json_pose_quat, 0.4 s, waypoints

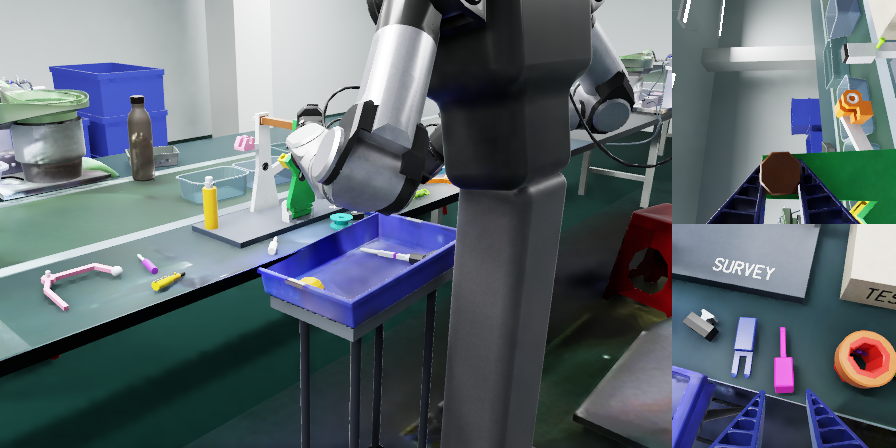R 291 -153 46, 66 19 -73, 27 -96 0, 32. L 386 62 224, 72 -70 1, 1 -1 -100, 24. Camera -569 1004 473, 64 -69 -33, -73 -68 1
{"right": {"position": [0.291, -0.153, 0.046], "rotation": [0.050, -0.922, -0.129, -0.363], "gripper": 0.032}, "left": {"position": [0.386, 0.062, 0.224], "rotation": [0.276, -0.273, 0.649, -0.654], "gripper": 0.024}}

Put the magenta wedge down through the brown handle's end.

{"right": {"position": [0.310, -0.146, 0.027], "rotation": [0.050, -0.921, -0.128, -0.364]}, "left": {"gripper": 0.000}}
